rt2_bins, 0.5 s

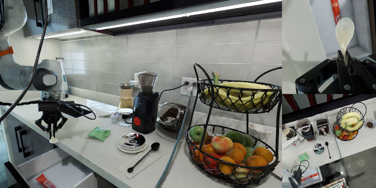R 312 181 54, -11 -1 -99, -94 31 10, 9. Camera 13 -479 402, 84 49 -22, 51 -86 3

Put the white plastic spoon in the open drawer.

0 114 127 91 129 120 127 255
